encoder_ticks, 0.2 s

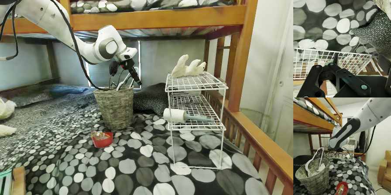R joints 63 31 -45 -101 12 154 44, 724 272 326, 54 -2 -84, 37 90 22, 81. Camera 219 -481 510, 57 77 -30, 80 -60 -1
2765,2397,1532,897,2183,3797,2552,81

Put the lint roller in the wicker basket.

2839,2446,1433,853,2136,3832,2676,88
